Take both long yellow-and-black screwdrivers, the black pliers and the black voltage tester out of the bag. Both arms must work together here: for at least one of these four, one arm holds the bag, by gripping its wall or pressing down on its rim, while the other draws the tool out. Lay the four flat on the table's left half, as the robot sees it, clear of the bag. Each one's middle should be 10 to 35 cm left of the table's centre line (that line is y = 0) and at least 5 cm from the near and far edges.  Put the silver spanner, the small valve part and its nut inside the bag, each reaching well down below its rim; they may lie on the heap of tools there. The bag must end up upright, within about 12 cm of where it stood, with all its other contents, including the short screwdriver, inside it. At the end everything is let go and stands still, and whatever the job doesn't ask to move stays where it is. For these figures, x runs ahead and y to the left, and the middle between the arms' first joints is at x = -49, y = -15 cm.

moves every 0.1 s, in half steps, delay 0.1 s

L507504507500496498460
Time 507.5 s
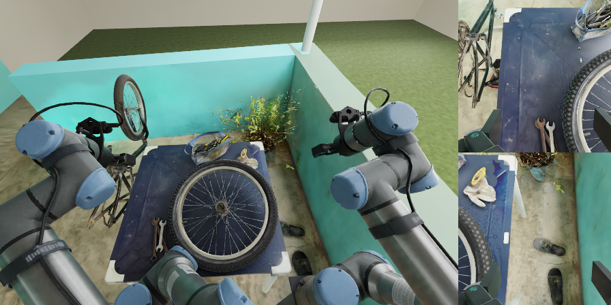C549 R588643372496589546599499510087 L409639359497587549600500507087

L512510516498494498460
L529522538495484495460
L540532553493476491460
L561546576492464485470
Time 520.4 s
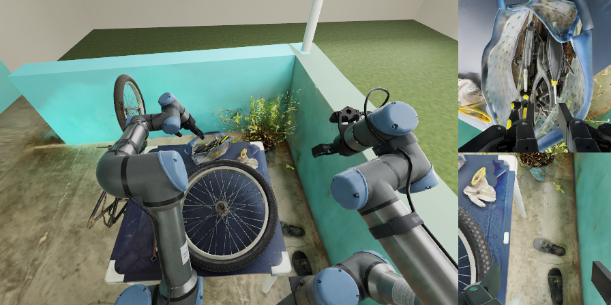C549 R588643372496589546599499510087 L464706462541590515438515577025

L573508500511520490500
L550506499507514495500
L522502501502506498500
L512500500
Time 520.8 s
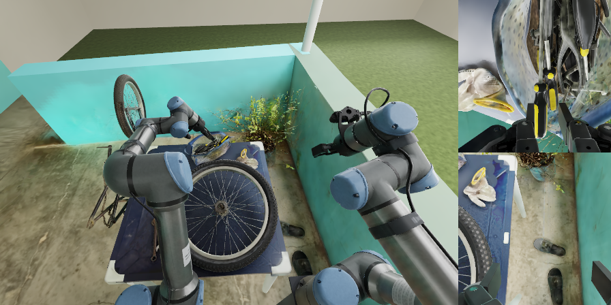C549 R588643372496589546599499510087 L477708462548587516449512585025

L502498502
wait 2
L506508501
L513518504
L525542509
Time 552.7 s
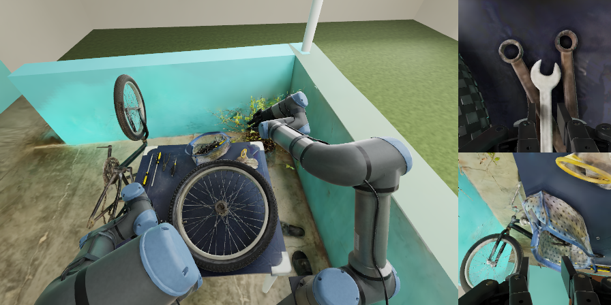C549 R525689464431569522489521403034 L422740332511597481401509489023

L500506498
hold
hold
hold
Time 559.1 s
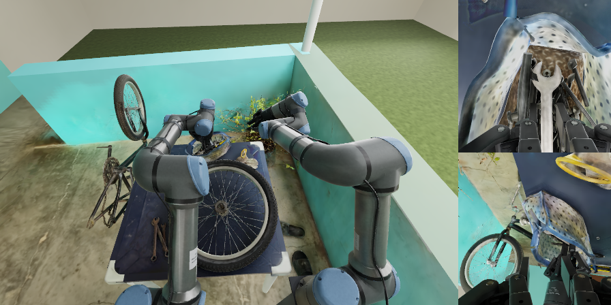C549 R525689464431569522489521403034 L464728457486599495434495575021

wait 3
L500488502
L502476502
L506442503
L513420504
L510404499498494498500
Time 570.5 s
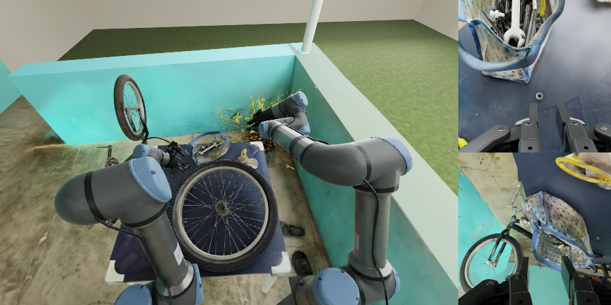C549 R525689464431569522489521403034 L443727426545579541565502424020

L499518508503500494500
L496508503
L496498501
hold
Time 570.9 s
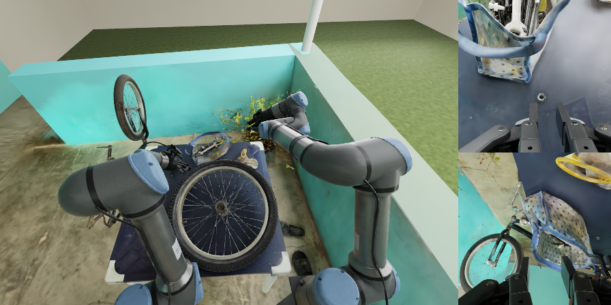C549 R525689464431569522489521403034 L443731427549576542565500424020

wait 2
L505508505
L512516511
L525538523
L532550530
L532550528
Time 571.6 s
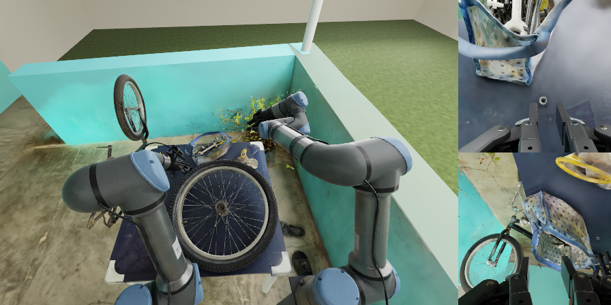C549 R525689464431569522489521403034 L445735429549576542565500424020

L525536521
L516524516
L514520512
L509514509
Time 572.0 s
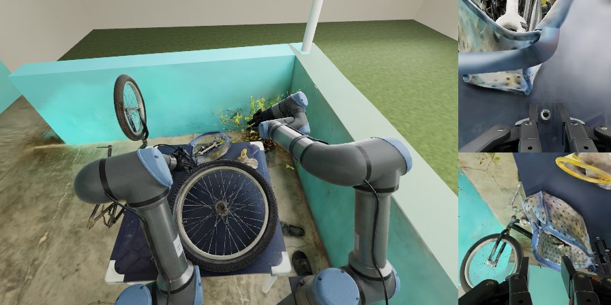C549 R525689464431569522489521403034 L449741433549576542565500424020

L507508505
L503504504
hold
hold
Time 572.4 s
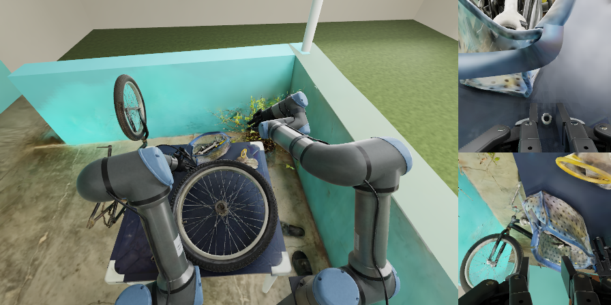C549 R525689464431569522489521403034 L450743434549576542565500424020

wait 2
L502500500500500500479
L502498500500500500479
L502498500500500500480
L500500500500500500490
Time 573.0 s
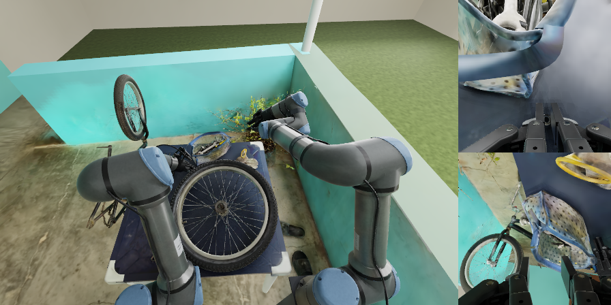C549 R525689464431569522489521403034 L451743434549576542565500424009

L500500500500500500490
L500500500500500500490
L495492497
L491484491
L477462481
L468446472500500502490
L473416463500500512490
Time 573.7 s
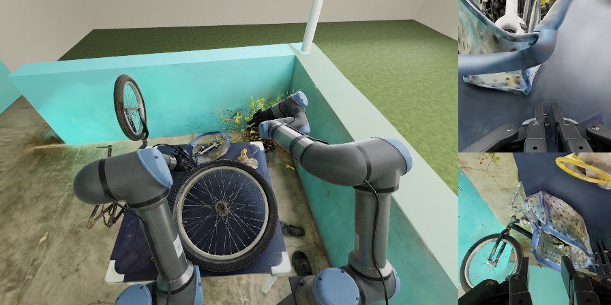C549 R525689464431569522489521403034 L448739432549577542565500424009

L482398458501500520490
L501388466502500528490
L515394474502500530490
L533414504502500530490
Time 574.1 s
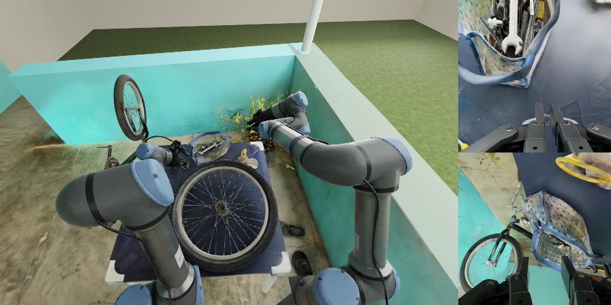C549 R525689464431569522489521403034 L446721425539582542565509424009

L536430527502500528490
L546458568501500524490
L551470590501500522490
L557484609501500520490
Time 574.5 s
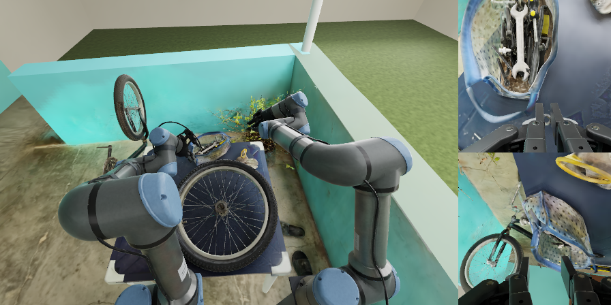C549 R525689464431569522489521403034 L451710430525587543562519424009

L560488611501500520490
L552492598500498518490
L543494581500498516490
L527496553499500510490
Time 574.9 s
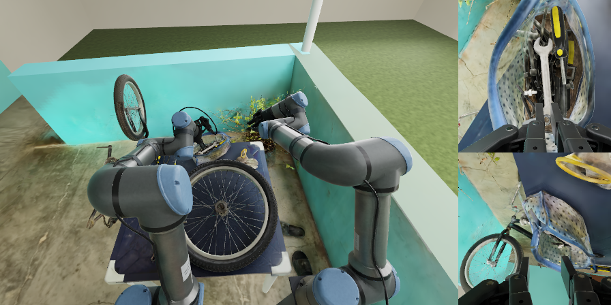C549 R525689464431569522489521403034 L463706451512589544559529425009

L519498536
L508502515
L505502505
hold
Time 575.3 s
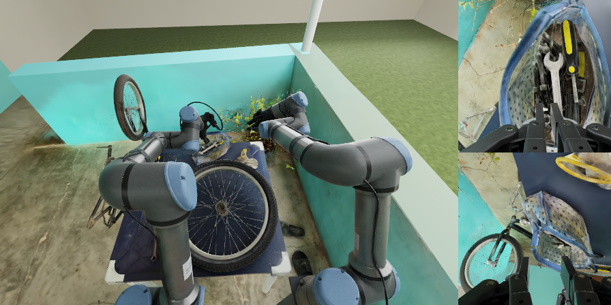C549 R525689464431569522489521403034 L466706457510589544558531425009

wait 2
L501512504
L501520510
L505546524
L507564533
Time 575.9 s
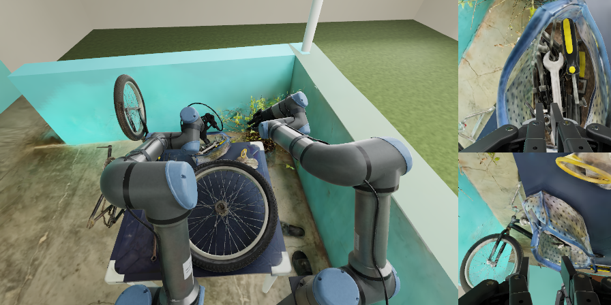C549 R525689464431569522489521403034 L466708458510590543558530425009

L509576535
L507568533
L506550525
L503538520
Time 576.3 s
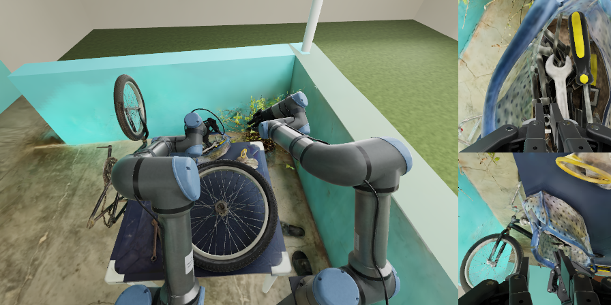C549 R525689464431569522489521403034 L467721464510590543558530425009

L504524514
L504522512
L501512508
L501510504
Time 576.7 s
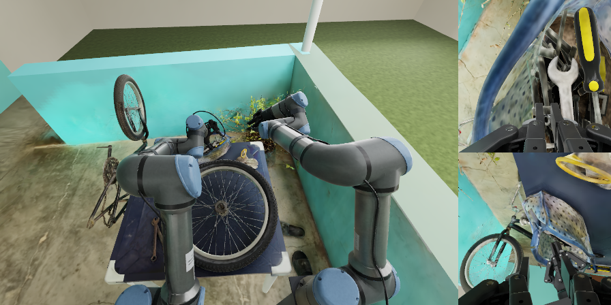C549 R525689464431569522489521403034 L468725467510590543558530425009

L500504502500500502514
L500504502500500502507
L500500502500500502507
hold
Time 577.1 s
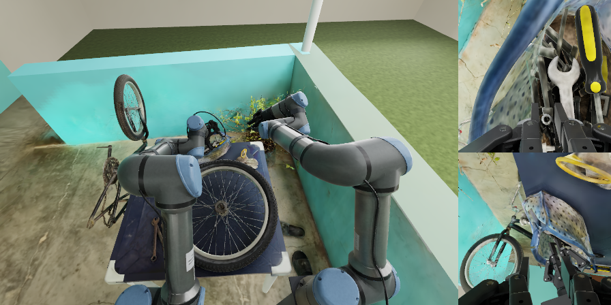C549 R525689464431569522489521403034 L468726467509590543558531425018

hold
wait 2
L499492496
L499484492
L495458480
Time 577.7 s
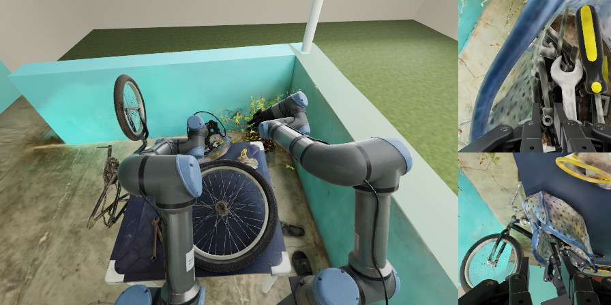C549 R525689464431569522489521403034 L468726467509590543558531425016

L492440471
L488412457500498498500
L487396451498498498500
L485382448481498495540
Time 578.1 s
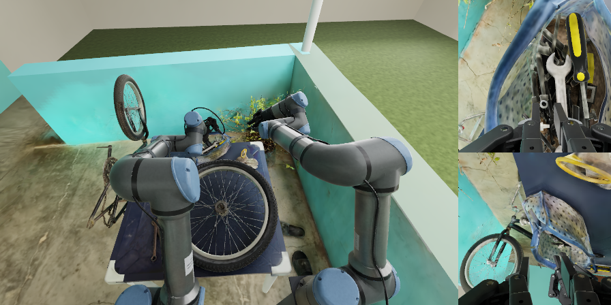C549 R525689464431569522489521403034 L467714461509590543558530425016

L483382450467498492540
L485396462458498490540
L488414469460496489540
L491442481471498492540
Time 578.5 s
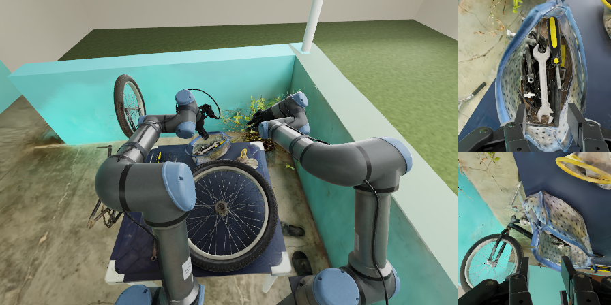C549 R525689464431569522489521403034 L465695453513596524560511421050

L492464487479498495531
L495486495492500497518
L496494499496498499505
hold
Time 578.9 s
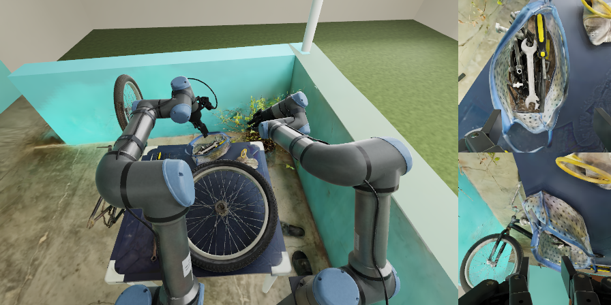C549 R525689464431569522489521403034 L464688450516598512561500421087

hold
hold
hold
hold
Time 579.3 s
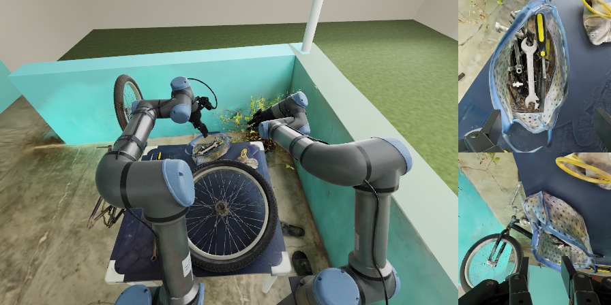C549 R525689464431569522489521403034 L464688450516598512561499421087

hold
hold
hold
hold
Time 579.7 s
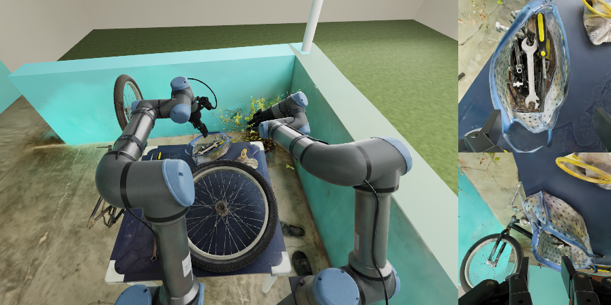C549 R525689464431569522489521403034 L464688450516598512562499421087

hold
hold
hold
hold
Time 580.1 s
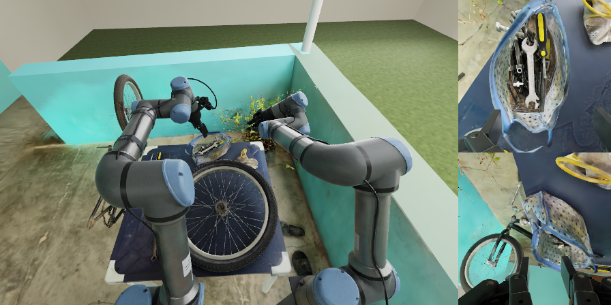C549 R525689464431569522489521403034 L464688450516598512562499421087

hold
hold
hold
hold
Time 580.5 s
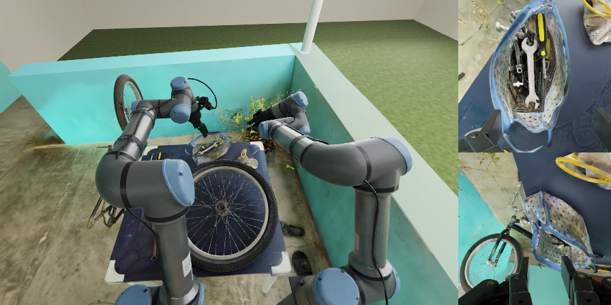C549 R525689464431569522489521403034 L464688450516598512562499421087

done
